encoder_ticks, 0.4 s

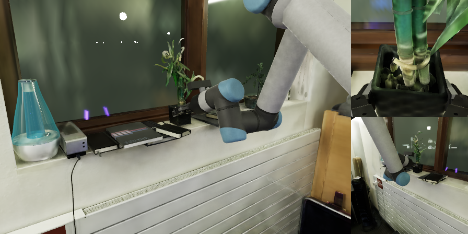R joints -191 -38 106 -222 -80 -5, 761 34 55, 90 0 -44, 0 -100 0, 61. Camera -20 620 312, 79 -56 -27, -58 -82 0
-124,1621,3257,-482,1137,1992,61

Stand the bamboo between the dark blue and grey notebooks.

-122,1629,3251,-483,1134,1993,21
